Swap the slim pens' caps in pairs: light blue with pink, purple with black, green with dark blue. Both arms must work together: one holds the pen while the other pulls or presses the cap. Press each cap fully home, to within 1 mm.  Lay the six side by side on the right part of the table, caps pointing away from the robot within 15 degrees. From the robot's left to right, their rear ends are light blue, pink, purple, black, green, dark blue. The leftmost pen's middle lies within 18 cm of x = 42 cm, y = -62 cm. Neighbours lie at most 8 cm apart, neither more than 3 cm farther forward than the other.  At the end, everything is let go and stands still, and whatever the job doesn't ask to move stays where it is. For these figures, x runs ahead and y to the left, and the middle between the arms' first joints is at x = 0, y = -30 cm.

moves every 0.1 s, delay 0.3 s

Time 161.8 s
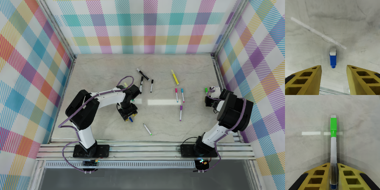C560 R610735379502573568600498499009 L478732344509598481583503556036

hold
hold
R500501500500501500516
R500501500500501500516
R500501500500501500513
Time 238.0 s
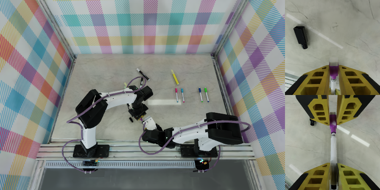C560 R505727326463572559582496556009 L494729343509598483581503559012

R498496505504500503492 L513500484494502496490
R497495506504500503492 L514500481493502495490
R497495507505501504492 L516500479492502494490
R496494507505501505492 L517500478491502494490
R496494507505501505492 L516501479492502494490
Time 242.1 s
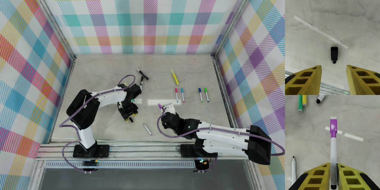C560 R532714341475571566594500535009 L478730343507598479583506556036

R533509519499501497492 L501503505503500498500
R521508512 L501503505503500498500
R517505513501497498492 L501503504503500499500
R517504516502497499492 L501502503
R527502524503501500492 L500502502
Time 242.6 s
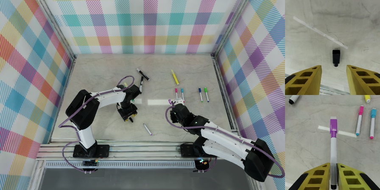C560 R547716348485573567597498524009 L478731343508598480583505556036

R515501518503498500492 L500501502
R513501519504496500492
R515501522504496501492
R526500529504501501492
R514499523505498500492
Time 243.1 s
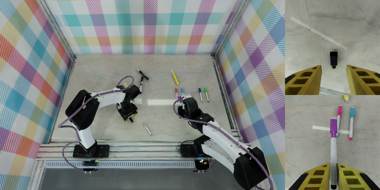C560 R558717354491575566599497517009 L478732344509598482583503556036

R511495525506496500492
R515490531508497501492
R526490536508501500492
R516486532509499500492
R514483534510497500492
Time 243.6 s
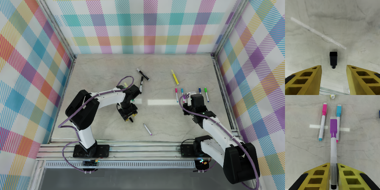C560 R568721359496577563600497509009 L479732344510598482583502556036

R518485536510498500492
R527488539509501499492
R524497538509500499492
R520504535509498498492
R512502529509496498492
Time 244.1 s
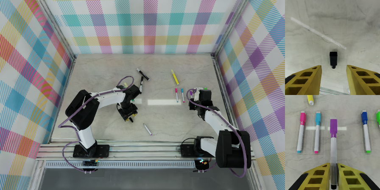C560 R580722367501578563600498500009 L479732344509598482583502556036

R507503525510495498492
R504501524511494498492
R504506521510495498492
R503507516508495498492
R501506513507495498492
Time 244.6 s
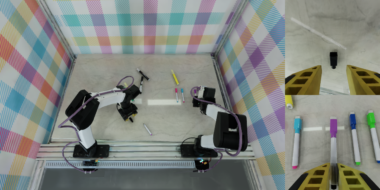C560 R587727374503578563600499496009 L478732344509598482583503556036

R499507509506495498492
R498508507506495498492
R498509505505496499492
R498507505505496499492
R498505505505496499492
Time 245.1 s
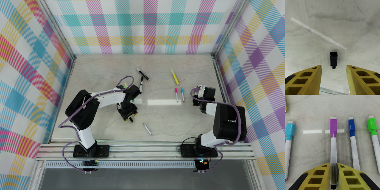C560 R589731378503576565600498497009 L478732344509598482583503556036

R498506504505496499492
R498505503504496499492
R497503502504496499492
R497501502504496499492
R496501501503496499492
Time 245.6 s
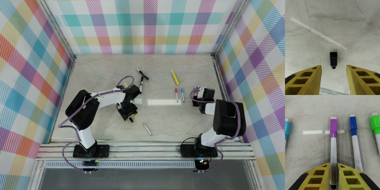C560 R589734378503575566600498497009 L478732344509598482583503556036

R496501501503496499492
R496502501503496499492
R497501501502496499492
R498500502502497499492
hold
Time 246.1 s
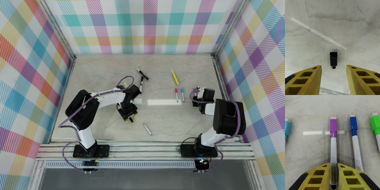C560 R589734378503574567600498498009 L478732344509598482583503556036

hold
hold
hold
hold
hold
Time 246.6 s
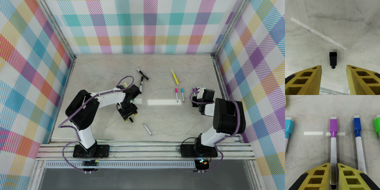C560 R589735379501573569600497501009 L479731344509598482583502556036

R501500500500501500514
R501500500500501500511
R501500500500501500509
hold
hold
hold
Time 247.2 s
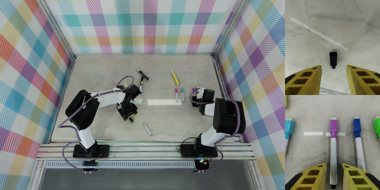C560 R589735379501572569600497501020 L478731344509598482583502556036

R500493499
R500485499
R492475493499499500500
R483466488500497500500
R483471489499497500500
R474481483497495501515
R469491475494495501515
R463490471495494501508
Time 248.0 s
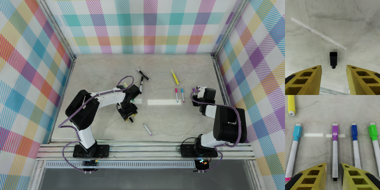C560 R587727378501570571600496503020 L478731344509598482583503556036

R474495474495497500500
R476502472494498500500
R474506470493498500500
R467505466494496499500
R478503474496498499500
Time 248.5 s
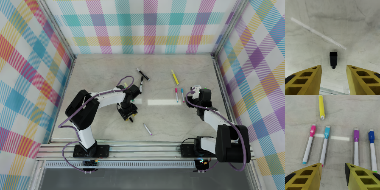C560 R575720372492569572599497513034 L478731344509598482583503556036

R480504474496499499500
R478507472496499499500
R470506468496497498500
R481504476497499498500
R484504477497501498500
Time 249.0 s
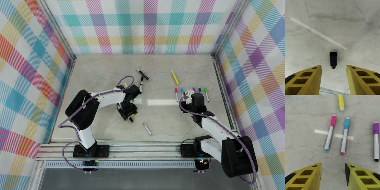C560 R562720363486570570597498522034 L478731344509598482583503556036

R483505475497501498500
R473506470498498498500
R484505478498501498500
R487504479499503497500
R486503479499503497500
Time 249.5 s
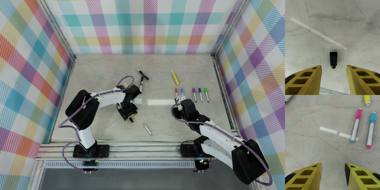C560 R548721354477571567594499533034 L478731344509598482583503556036

R476503474499499497500
R487503482499502497500
R487500485500503497500
R482496485502502498500
R472495480502499498500
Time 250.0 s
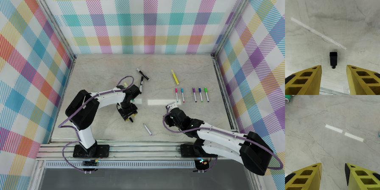C560 R536723344471573563590499543034 L478731344509598482583503556036

R479491488503501500500
R479490490504503501500
R475491489504502501500
R467492483504499501500
R475489491504501502500
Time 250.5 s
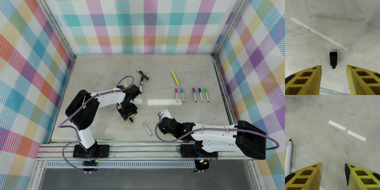C560 R527726335469575559587497549034 L478731344509598482583503556036

R477491494505502504500
R478493495505502504500
R476497493504500503500
R476494494504500504500
R478491497505501505500
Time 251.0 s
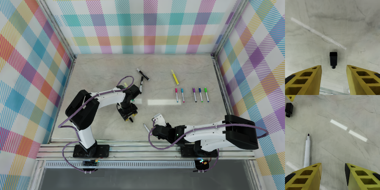C560 R518728328468576557584495554034 L478731344509598482583503556036

R483489500505502504500
R486490500505502504500
R487490501505502503500
R487492499504502503500
R487492499504501503500
